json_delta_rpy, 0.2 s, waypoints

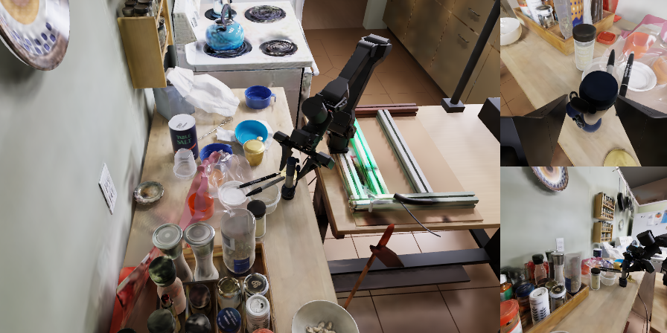R 204 217 108, 53 57 -62, 73 -69 -1, 55. Camera 365 955 852, -4 -72 -70, -100 6 0

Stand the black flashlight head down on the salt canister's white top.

{"arm": {"position": {"x": 0.8, "y": 0.2, "z": -1.9}, "rotation": {"roll": -0.1, "pitch": 0.1, "yaw": -0.4}}}
